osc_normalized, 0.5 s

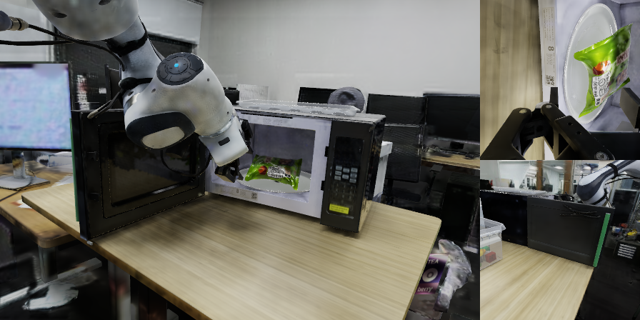R 711 -170 128, 78 17 -60, 60 8 80, 66. Camera 105 -600 311, 79 57 -23, 60 -80 5

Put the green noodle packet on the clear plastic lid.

[0.084, 0.004, -0.068, -0.009, -0.002, 0.064, -0.50]
